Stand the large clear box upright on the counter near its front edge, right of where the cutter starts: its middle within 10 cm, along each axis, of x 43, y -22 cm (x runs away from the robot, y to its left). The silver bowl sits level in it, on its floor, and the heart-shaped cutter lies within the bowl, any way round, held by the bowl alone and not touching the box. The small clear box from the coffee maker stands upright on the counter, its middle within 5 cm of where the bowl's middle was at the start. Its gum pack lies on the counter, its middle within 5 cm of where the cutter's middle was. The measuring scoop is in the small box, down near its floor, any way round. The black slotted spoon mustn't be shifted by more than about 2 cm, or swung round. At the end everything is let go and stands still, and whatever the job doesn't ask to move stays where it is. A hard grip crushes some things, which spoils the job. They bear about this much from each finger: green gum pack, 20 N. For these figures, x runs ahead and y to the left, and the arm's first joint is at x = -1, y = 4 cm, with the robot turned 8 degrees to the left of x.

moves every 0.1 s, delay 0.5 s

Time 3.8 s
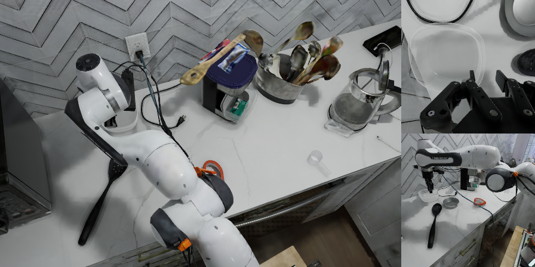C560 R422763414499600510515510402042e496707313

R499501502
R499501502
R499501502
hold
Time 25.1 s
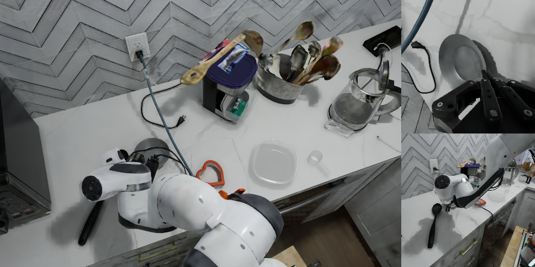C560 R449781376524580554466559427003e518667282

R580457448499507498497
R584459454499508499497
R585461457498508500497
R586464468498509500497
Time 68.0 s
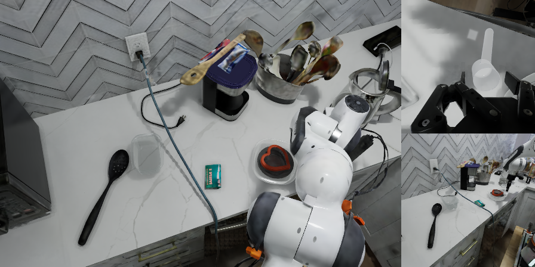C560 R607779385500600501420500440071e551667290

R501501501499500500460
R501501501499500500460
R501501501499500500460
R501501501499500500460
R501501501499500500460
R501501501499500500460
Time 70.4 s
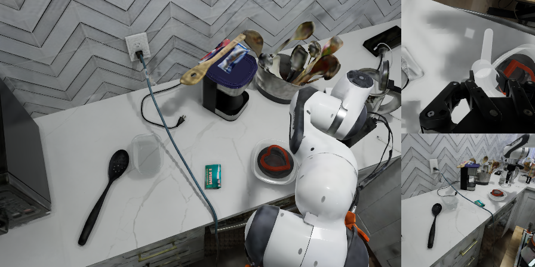C560 R597754388499600500419499441044e548662281

R417478485501510498490
R417483486501510498490
R418487488501511497490
R419493490501511497490
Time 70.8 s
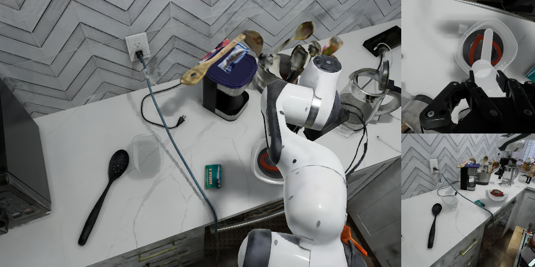C560 R570742387498600499415498447044e545659271

R420496492501511497490
R420501495501510497490
R421504500502510498490
R421510506502510498490
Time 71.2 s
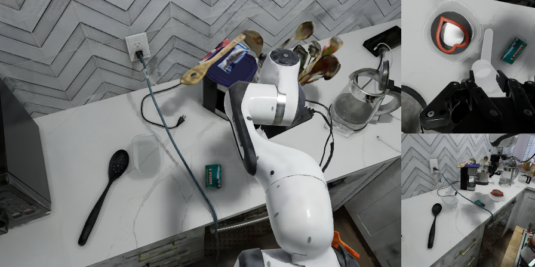C560 R543736386498600499411497454044e542658266

R420514513502510498490
R419519518503511498490
R418522521503511499490
R419525523503510499490
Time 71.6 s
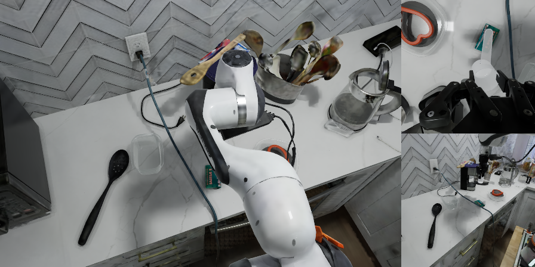C560 R516736384498600498408498462044e538658267

R421526524503510499490
R428525524503509498490
R434524524503508498490
R444520523504507499490
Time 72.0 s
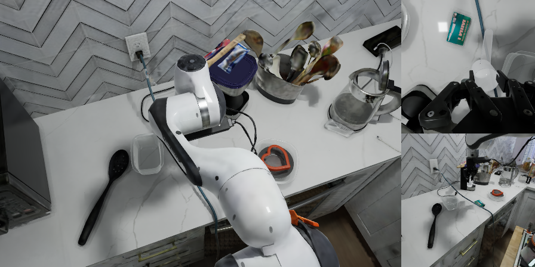C560 R490741384499600497405498469044e533660273

R452516523504507499490
R470507519504505499490
R483500515504504499490
R493495511504503500490
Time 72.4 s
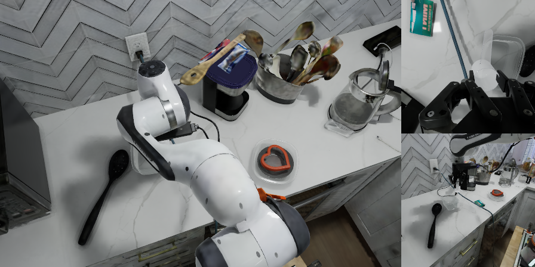C560 R467750387499600497403499476044e525665283

R498492508504503500490
R499491506504502500490
R500492505503502499490
R500494503503502500490
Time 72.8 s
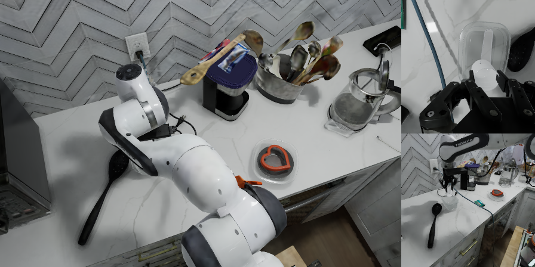C560 R453757391500600497402499480044e518671291

R499496501
hold
R501499499
R502499498
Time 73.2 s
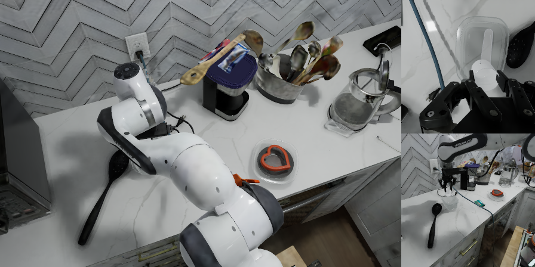C560 R452757393500600498402500481044e517672293

R502500498
R502500497
R502501497
R502501497
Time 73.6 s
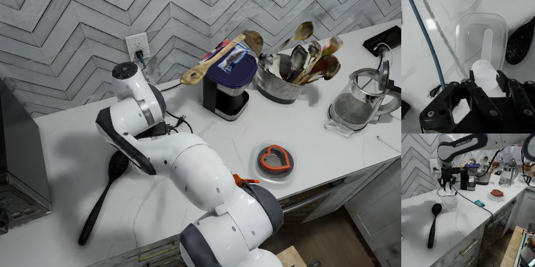C560 R452756394500600500402500483044e517672293

R501501498
hold
hold
hold
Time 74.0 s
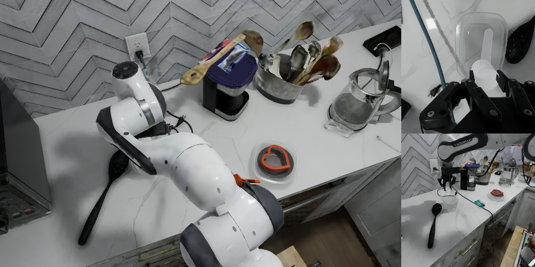C560 R452755394500600500401500483044e517672292

hold
hold
R499509498
R499519496500498500490
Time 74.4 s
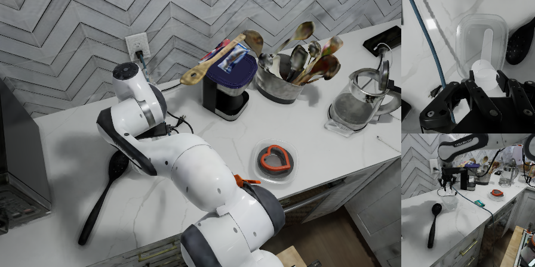C560 R452755393500600500401500483044e518671292

R499534496
R499545496
R500549498
R499549500
R498541502
R498532503
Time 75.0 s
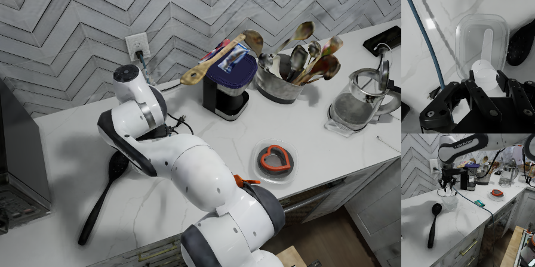C560 R452758393500600500402500483044e517671292

R497519504
R497510505
R497505505
R497503505
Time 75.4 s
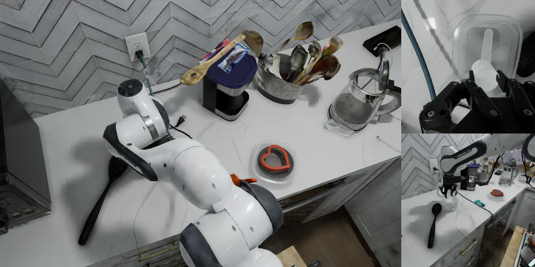C560 R452771391500600500402500482044e517672293

R497503504
R498503504
R497503504
R497503504
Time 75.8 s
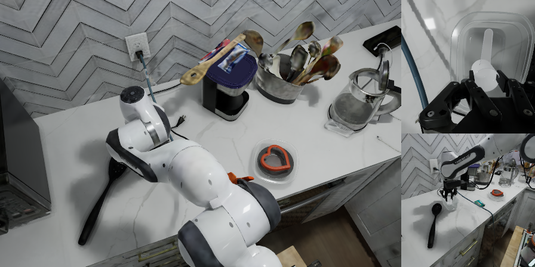C560 R453777391500600500402500482044e516673294

R497502504
R498501504
R499499504
R501499502
R501499501
hold
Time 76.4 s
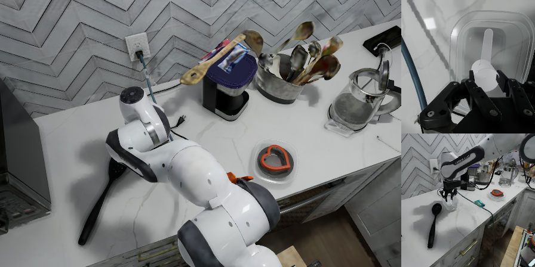C560 R452778391500600500402500482044e516674295

hold
R501500498
R501500498
R501500498
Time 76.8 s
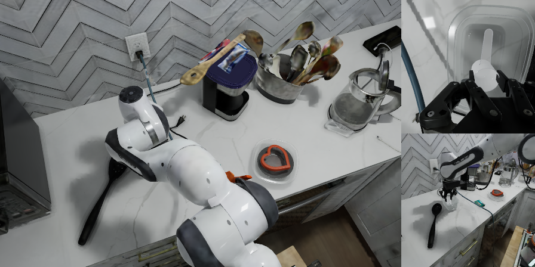C560 R452778392500600501402500481044e515674295

R501500498
R501500498
R501500498
R501500498499500499514
R501500498499500499508
R501499499499500500508
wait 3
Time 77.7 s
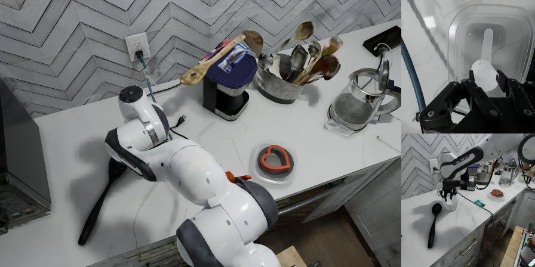C560 R452778392500600501402500481044e515674295

hold
hold
hold
hold
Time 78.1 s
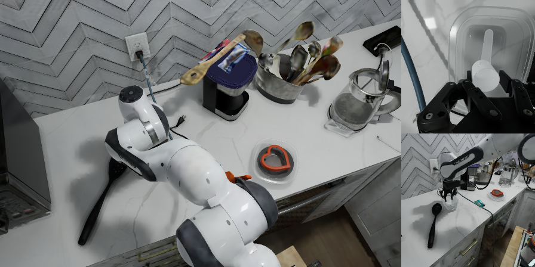C560 R452778392500600500402500481052e515674295

hold
R499493500
R499484500
R499468500
R500455499
R500445498
R501440496
R501448496
R501459496
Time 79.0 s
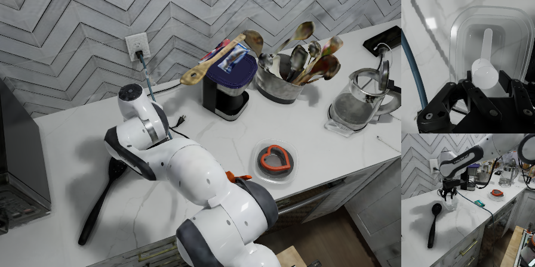C560 R452776392501600500402500481052e515674295

R501477497
R501490498
R501498498
R501500498
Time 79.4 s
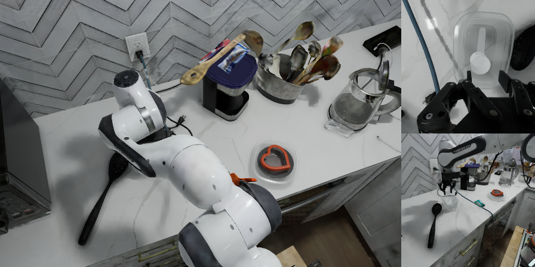C560 R452761393500600500402500481052e516672293

hold
hold
hold
hold
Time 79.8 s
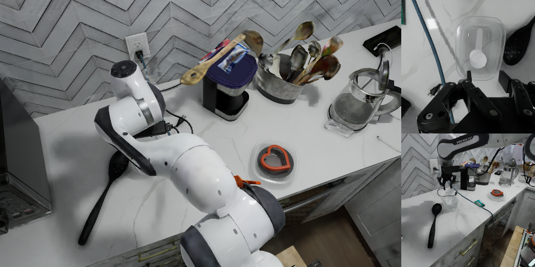C560 R452753392500600500402500481052e517671291

hold
hold
hold
hold
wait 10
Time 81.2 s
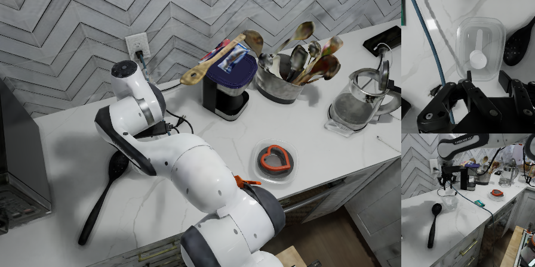C560 R452753392500600499402500481052e518671291

hold
hold
hold
hold
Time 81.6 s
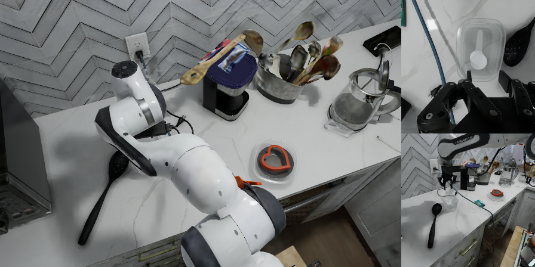C560 R452753392500600499402500481052e518671291

done
